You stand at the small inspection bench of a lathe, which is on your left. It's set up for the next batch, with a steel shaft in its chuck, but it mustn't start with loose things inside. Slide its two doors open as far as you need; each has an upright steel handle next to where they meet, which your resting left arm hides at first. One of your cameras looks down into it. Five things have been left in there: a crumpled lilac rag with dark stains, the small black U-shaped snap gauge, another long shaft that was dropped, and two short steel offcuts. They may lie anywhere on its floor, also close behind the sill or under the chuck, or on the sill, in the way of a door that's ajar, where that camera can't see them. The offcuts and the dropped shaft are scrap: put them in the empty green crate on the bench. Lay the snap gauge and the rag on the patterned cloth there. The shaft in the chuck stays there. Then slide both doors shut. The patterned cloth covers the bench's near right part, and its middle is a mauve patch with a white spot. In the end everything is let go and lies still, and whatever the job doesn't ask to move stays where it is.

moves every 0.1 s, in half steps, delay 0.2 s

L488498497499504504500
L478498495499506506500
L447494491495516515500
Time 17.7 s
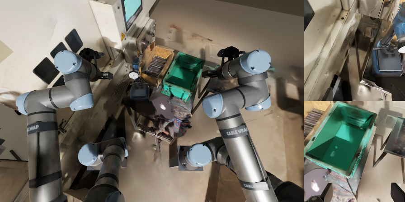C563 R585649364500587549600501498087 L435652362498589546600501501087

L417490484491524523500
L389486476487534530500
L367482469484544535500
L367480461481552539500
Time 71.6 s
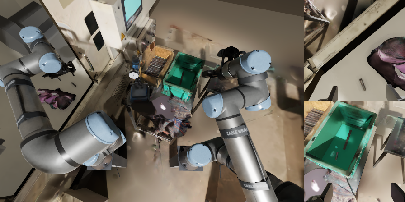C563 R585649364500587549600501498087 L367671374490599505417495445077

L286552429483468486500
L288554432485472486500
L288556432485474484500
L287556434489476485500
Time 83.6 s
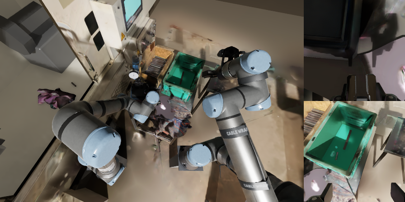C563 R585649364500587549600501498087 L502745366496596529599501511044

L505528505500500500518
L501518504500500500518
L502512502500500500518
L500506502500500500518
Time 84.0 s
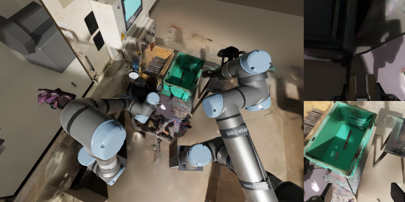C563 R585649364500587549600501498087 L503749367497596529599500510044

L500504500500500500517
hold
hold
hold
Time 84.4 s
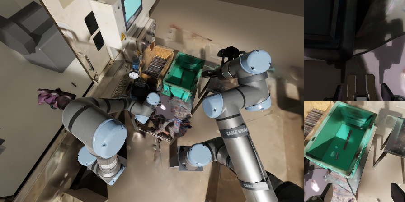C563 R585649364500587549600501498087 L503750367497596529599500510062

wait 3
L500486500
L500474498
L496440491502504502500
L490406488502508502500
L460384477501528513500
L430370464504546521500
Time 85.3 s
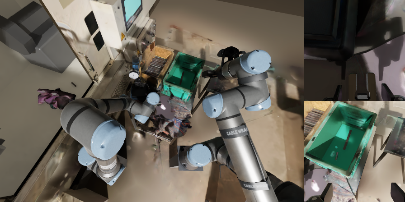C563 R585649364500587549600501498087 L502746366496596529600501510062

L390374458501564531500
L357384451500578539500
L330392453497580542500
L313398458495578542500
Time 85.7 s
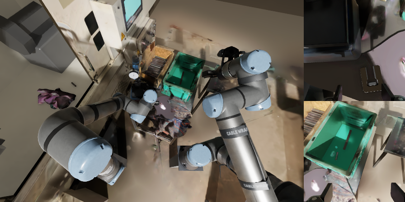C563 R585649364500587549600501498087 L493731362493595531599510490062

L301404465490570539505
L294408470488560534505
L288414477485548530510
L285416480485540523510
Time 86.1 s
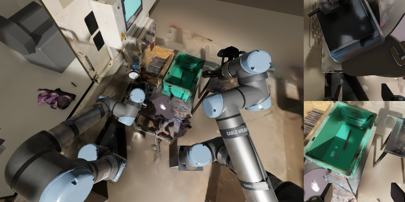C563 R585649364500587549600501498087 L470719358487594531588526459062

L285420482484530519511
L284420484484524515509
L284422484485520513511
L286420485485516511509
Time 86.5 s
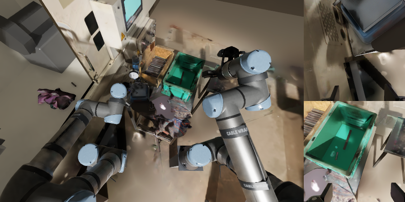C563 R585649364500587549600501498087 L441708356482595527576531443073

L286418485488514510511
L286418485488512508509
L285418482489512506508
L283418480491512504506
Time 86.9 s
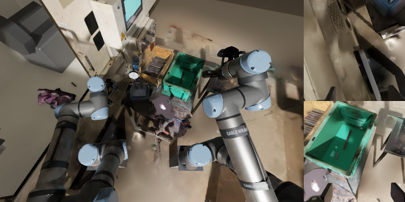C563 R585649364500587549600501498087 L418700355480595523572530437081

L284418478493514505500
L282420477493516503500
L284422478498520502500
L283424480500524502500
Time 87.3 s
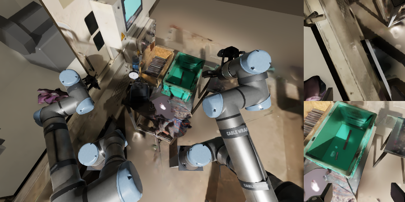C563 R585649364500587549600501498087 L392690353479596520568529433087

L299442483504524501500
L315456487506524501500
L351494497506520501500
L382526505506516501500
